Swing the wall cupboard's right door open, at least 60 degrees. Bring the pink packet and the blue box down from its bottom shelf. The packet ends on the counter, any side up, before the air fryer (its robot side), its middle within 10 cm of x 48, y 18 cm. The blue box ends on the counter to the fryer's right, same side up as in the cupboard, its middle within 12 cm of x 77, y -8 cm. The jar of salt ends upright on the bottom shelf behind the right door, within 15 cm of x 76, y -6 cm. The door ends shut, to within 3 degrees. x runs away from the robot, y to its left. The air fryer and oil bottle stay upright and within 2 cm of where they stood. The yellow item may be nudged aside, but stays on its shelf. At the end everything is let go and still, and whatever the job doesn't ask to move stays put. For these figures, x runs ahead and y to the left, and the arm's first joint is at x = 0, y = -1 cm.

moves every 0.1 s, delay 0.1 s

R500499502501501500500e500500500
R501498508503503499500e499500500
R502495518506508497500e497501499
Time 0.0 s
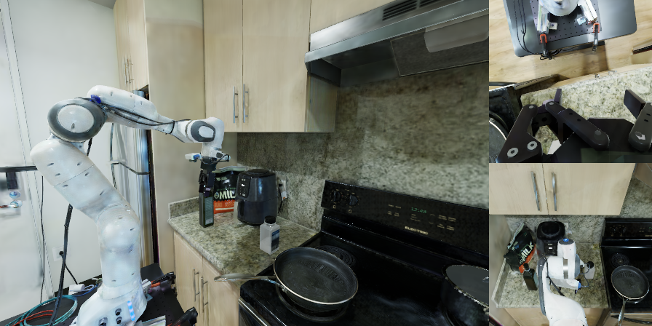C509 R454572459483597482454509588088e379494389

R504490530511513495500e495501499
R506484541515519494500e493502498
R507476549518524493500e490503497
R509468556521528493500e487504497
R511459560525532494500e485504497
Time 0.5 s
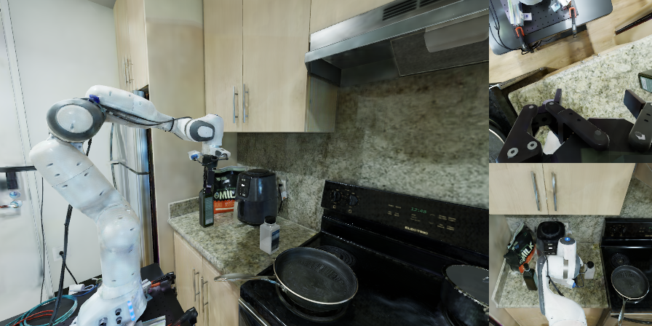C509 R456569472487599500471496596088e379494388

R513450562528536496500e483505497
R515441562530540498500e482506496
R517432560532543501500e481506497
R519424556534544504500e480506497
R520417550537545508500e480507498
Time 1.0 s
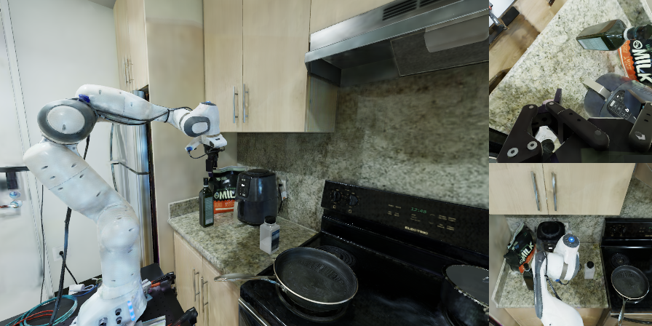C509 R462549497500592540516460590088e374496387

R522411542539545511500e479507499
R522407533540545515500e479507499
R522406523541543518500e480508500
R521406513542541521500e480508501
R521408504543538523500e481508501
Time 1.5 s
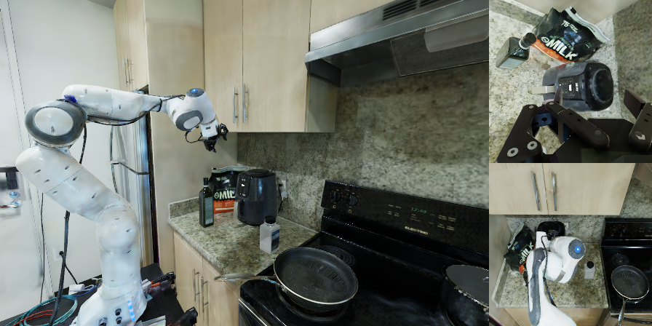C509 R470516512521562576563432538088e368498386

R520412495543535524500e481508502
R518418487543532525500e482507503
R516425481541528525500e483507503
R514433476540525524500e484507504
R512441474537522523500e485507504
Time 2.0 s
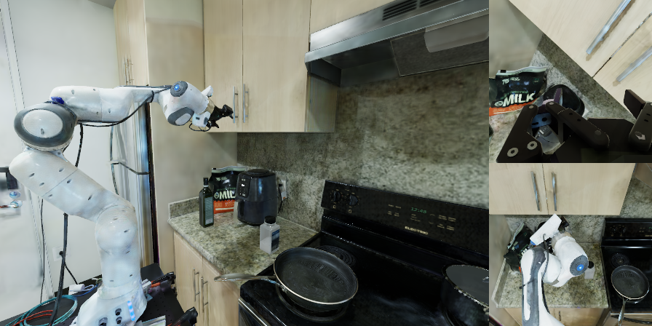C509 R477484510543526587584452473088e363500385

R510450473534519521500e487506504
R508459474530515519500e488505505
R507467477526512516500e490504505
R506475481521509513500e492503505
R504482487515507509500e494502505
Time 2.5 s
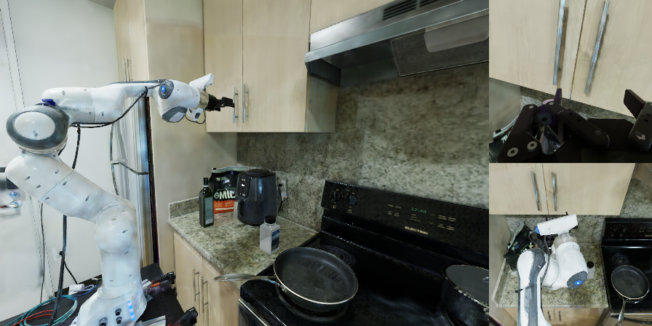C509 R480468500557505582582488444088e359502385

R503489493510505506500e496501505
R502492497506503504500
R502494498504502502500
R502495498503502502500
R502495498503502502500
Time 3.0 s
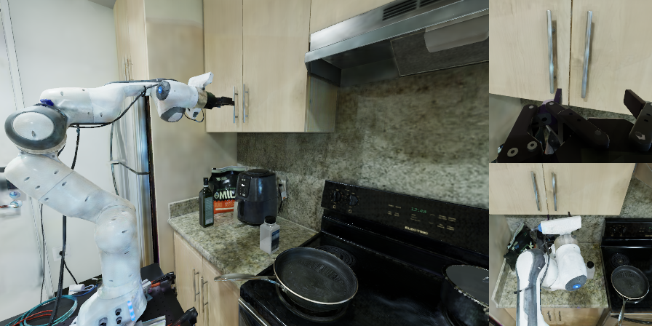C509 R481465498560501580580497440088e358503385

R502495499503502502500
R501495499503501501500
R501496500
R500498500
hold
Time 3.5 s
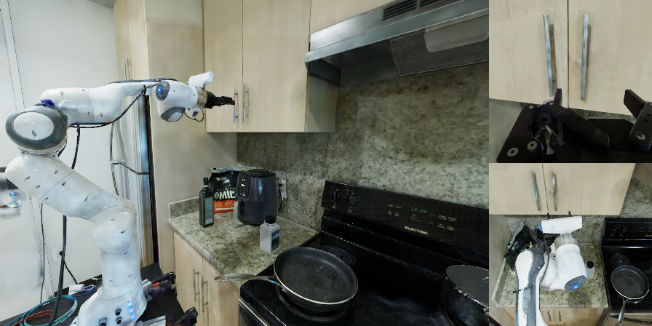C509 R481464498561500579579500439088e357503386

hold
hold
R507501509499500500460
R513501517499500500460
R522501527499500500460
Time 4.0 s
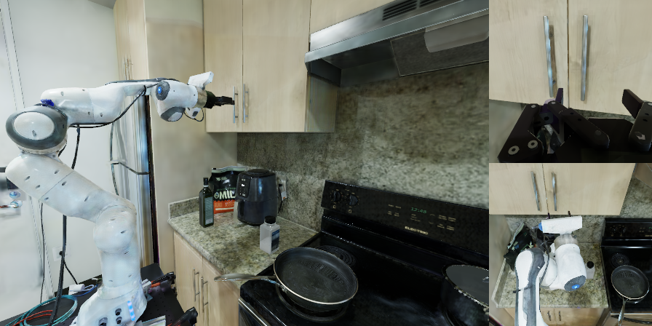C509 R481464499561500579579501439079e358502387

R529501535499500499465
R534501540499500499475
R536500543499500499485
R535498542500499499495
R531497538
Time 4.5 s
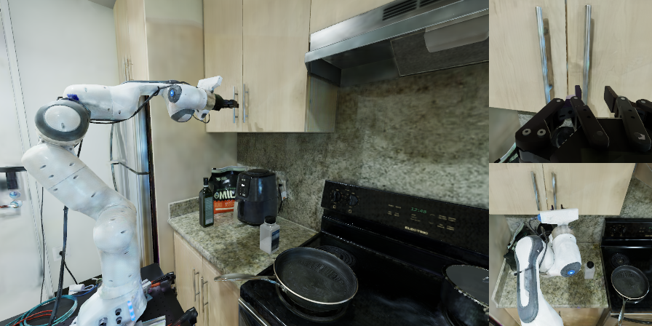C509 R490466510561501579579501439039e368497393

R526496533
R516495524
R511495521
R508496518499499497500
R507497517499499497500
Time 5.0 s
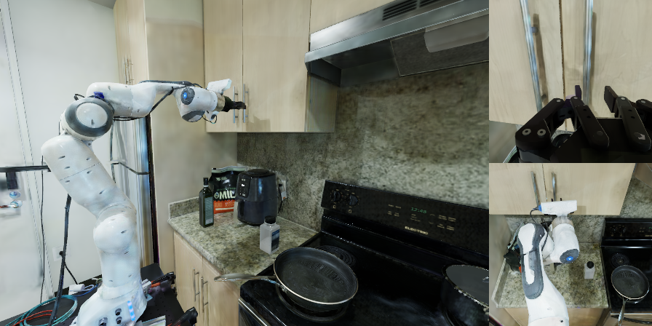C509 R498465518561501579579503439039e379494399

R507498516499499497500
R507499515
R507499514
R506499514
R505499514
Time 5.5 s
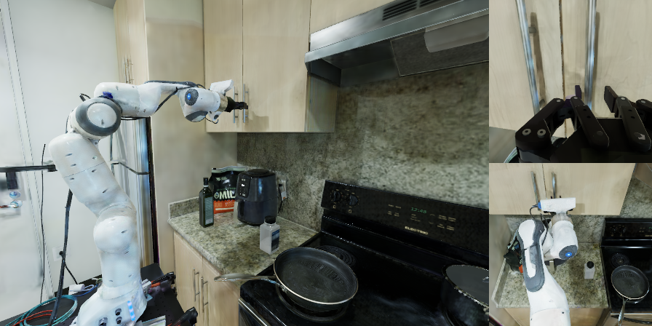C509 R501465522561500579579502439039e383493402

R503499512
R502498509
R500498507
R500498505498500498500
R499499505498500498500
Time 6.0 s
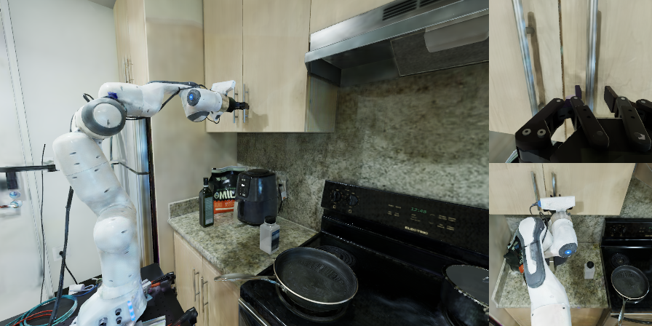C509 R502465524561500579579503439039e385493403

R500500505498500498500
R501500503
R502500502
hold
hold
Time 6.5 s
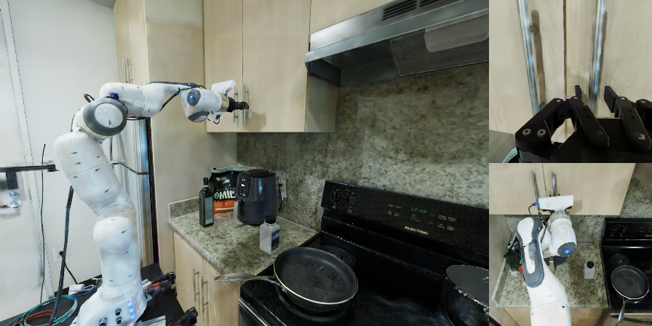C509 R502465525561500579579500439039e386493404

hold
hold
hold
hold
hold
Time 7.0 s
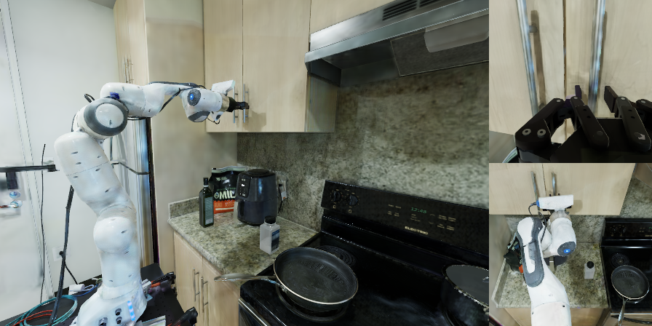C509 R502465525561500579579500439039e386492404

R499500499500500500461
R499500499500500500461
R499500499500500500464
R499500499500500500474
R499500499500500500484
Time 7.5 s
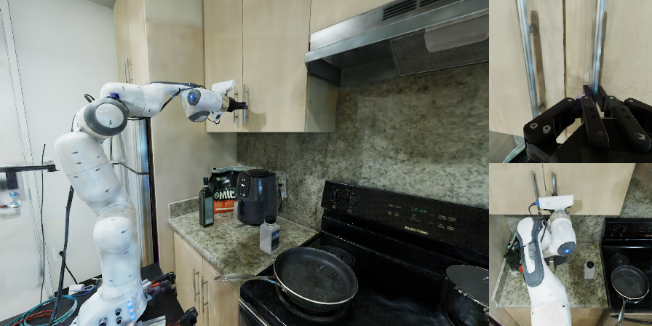C509 R502465526561500579579500439014e386493404

R500500499500500500487
R500500499500500500487
R500500499500500500487
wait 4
R491500489500498500490
R482500479
R473501467500496500490
R466501457500495500490
R463501452500494499490
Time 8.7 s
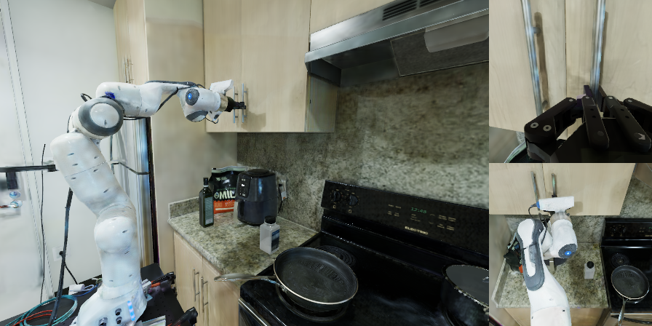C509 R499465523560500580580501440013e383493401

R463501448500495499490
R465500446500495499490
R467500446500495499490
R470500444500495499490
R473500443500495499490
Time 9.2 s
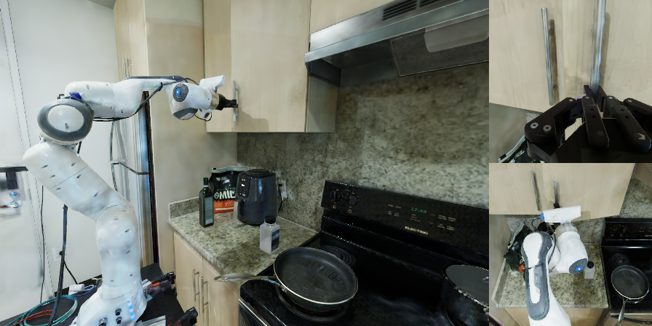C509 R488465508554501584584500446013e370497389

R475500444500495499490
R478500443500495499490
R481500442501496499490
R483500443501496500490
R486500442501496500490
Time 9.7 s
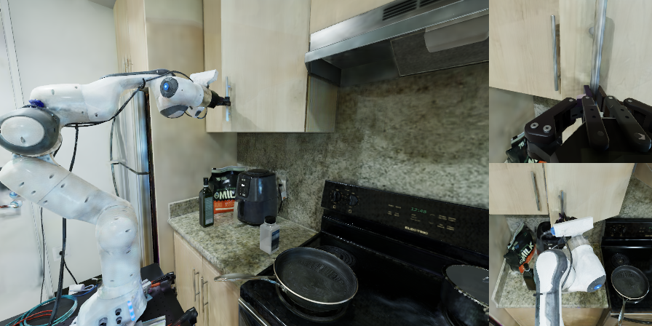C509 R480465491548501587587500452013e359504378

R488500442501496500490
R491500443501496500490
R494500443501496500490
R496500443501496500490
R498500444501497500490
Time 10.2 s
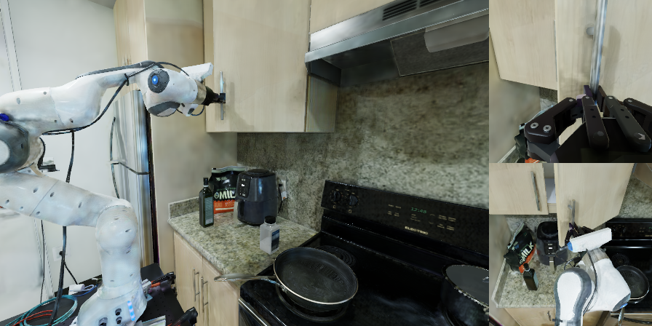C509 R476465473543500590590499457013e352512369

R501501444501497500490
R503501445500497500490
R505501447500497500490
R508501447500496500490
R510501448500496500490
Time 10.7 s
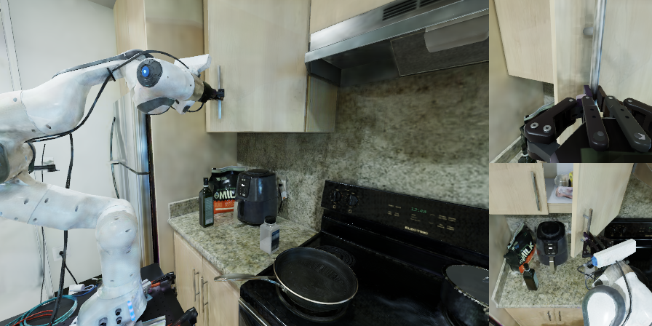C509 R476465453538499592592500462013e349517363

R511501451499495500490
R514501453499495499490
R515501454498494499490
R516501457498494498490
R518501459498493498490
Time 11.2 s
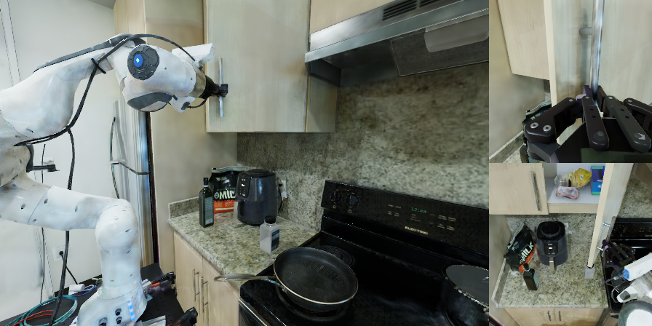C509 R480465434535498594594502465013e351519359

R520501460498492498490
R520501461498492498490
R523501461497492498490
R526501461497492498490
R527501461497493498490
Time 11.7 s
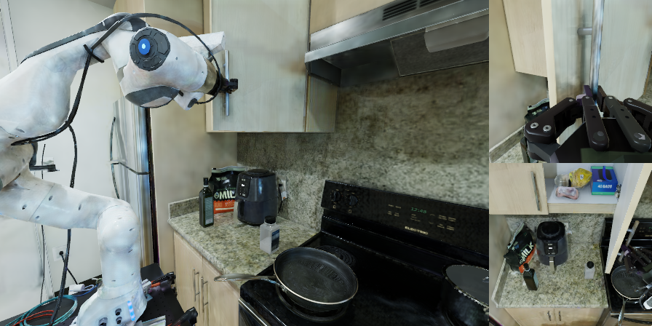C509 R487465418529498596596502471013e359516354

R530501462497493498490
R532501463497493498490
R531501466497494498490
R524501475496495498490
R522501479496496498490
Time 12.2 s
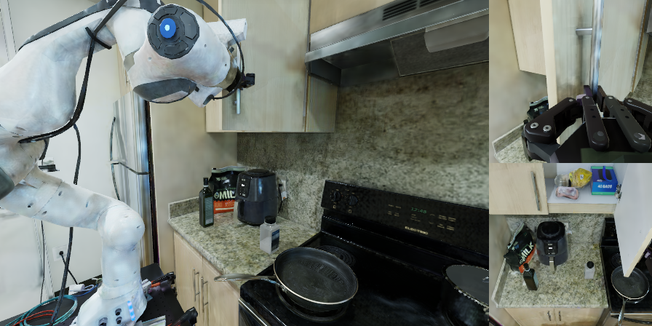C509 R497465405523497597597502477013e372514350

R520501483496496498490
R519501485496496498490
R518501486496497498490
R516501488497497498490
R514501490497498498490
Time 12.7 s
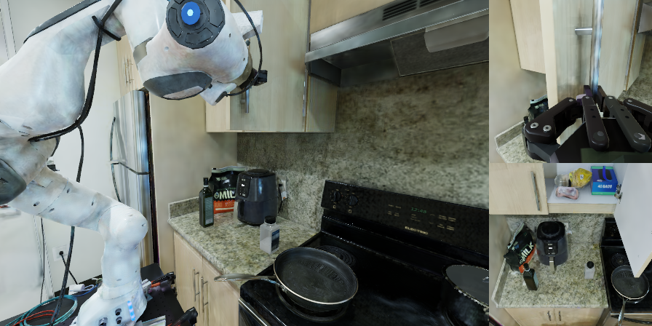C509 R503465399520497598598502480013e380512348

R512501492497498498490
R511502493497498498490
R511502493497498498490
R511502493497498498490
R509502495497498498490
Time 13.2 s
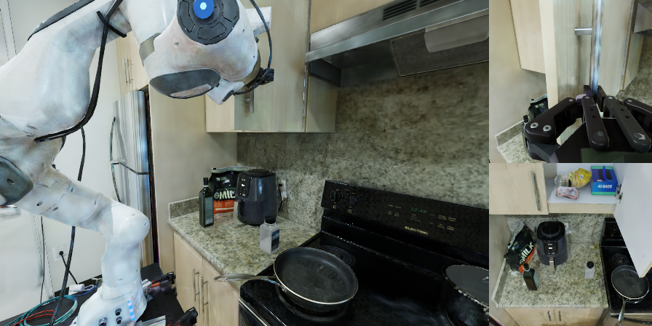C509 R506465396518497598598502482013e384512347

R507502496497498498490
R505502498496499498490
R503502499496499498490
R503502499497499498490
R503502500497499498490
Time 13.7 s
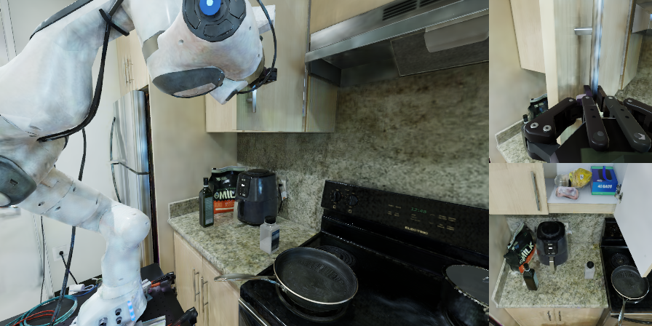C509 R508465395518498598598502482013e386512347

R502502500497499498490
R502502501498499498490
R501501501
R500501502
R500501502
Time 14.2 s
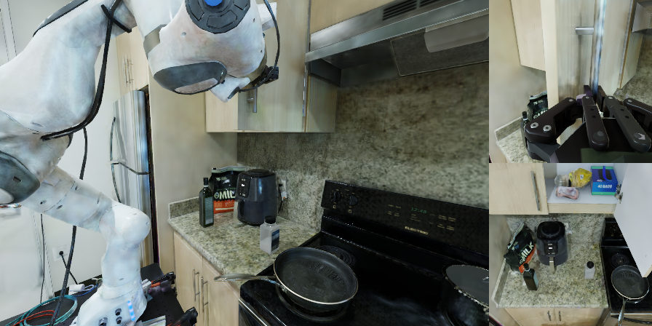C509 R508465394518500598598501482013e388511347

R500501502
R499501502
R499501502
R499501502
R499501502
R499501502
R499501502
R500501502
R500501502
R499501502
R499501502
R499501502500499500514
R499501502500499500511
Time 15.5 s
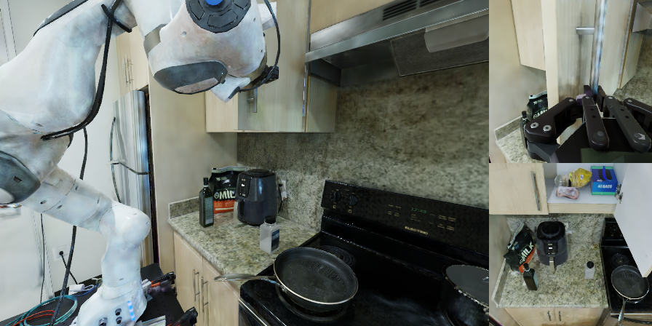C509 R508465394517500598598500483013e388511347

R500501502500499500511
hold
R499498498
R499497496
R499497497
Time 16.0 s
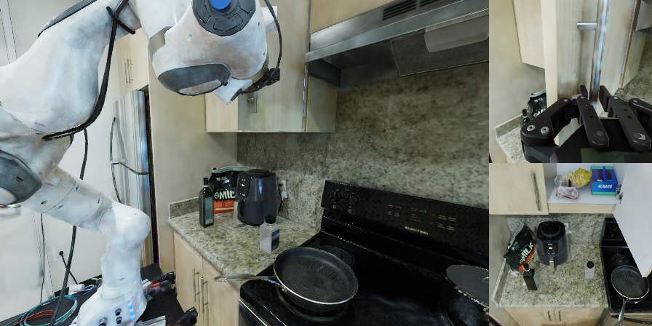C509 R509466395516501599599499484024e389511347

R498497497
R498496497
R498496498
R498496499
R494496487
R491497474501501501500
R480497467501503501500
R470499464500505501500
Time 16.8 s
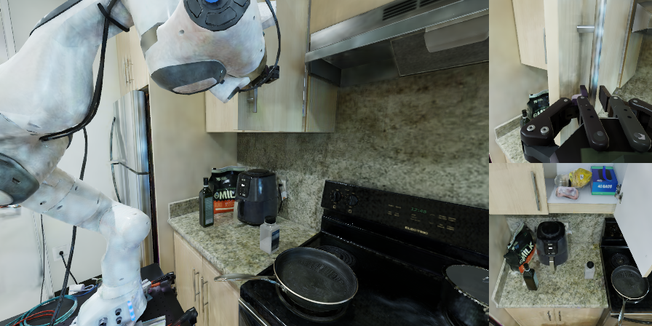C509 R507465391518500598598499482024e387512347

R463501466499506501500
R471503479499504501500
R467505496497505501500
R464507509497507502500
R459507516496508503500
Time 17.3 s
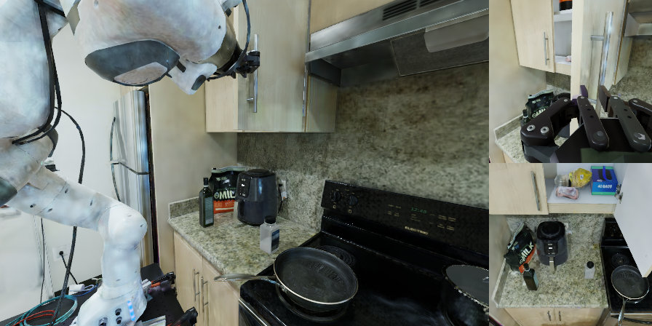C509 R496463379524499597597499476024e376514348

R462507525495510503500
R466507531495511503500
R471507538496511502500
R481509531497509502500
R483509532497508502500
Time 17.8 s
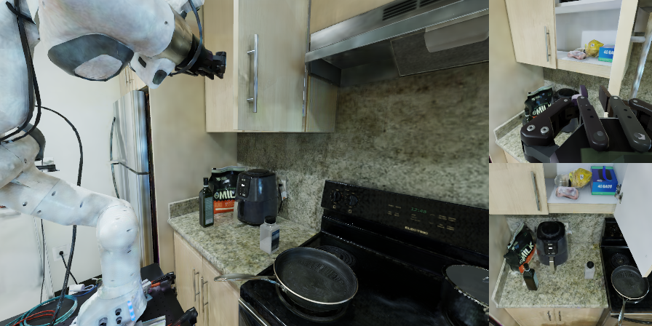C509 R481462388533505594594500467024e358515356

R482508533497508502500
R480507538497509502500
R484507530497508502500
R487508533497508502500
R491508535497508502500
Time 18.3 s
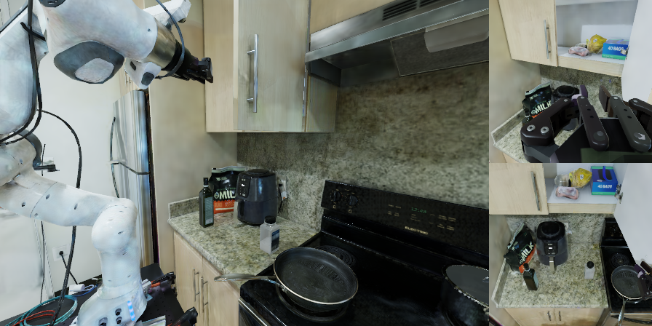C509 R472461401539510591592500460024e348518364

R493508542497509503500
R496507534498508502500
R502508535498507502500
R507507536498506502500
R510507542498506502500
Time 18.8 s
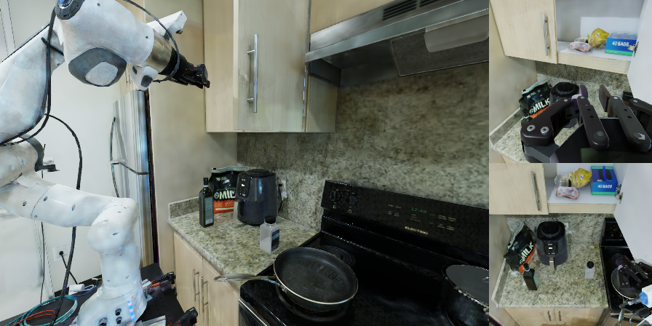C509 R468462415545516588589499455024e341520371

R510506534499505502500
R515506534498505502500
R521506534498504502500
R526505538498504502500
R526505531499504502500
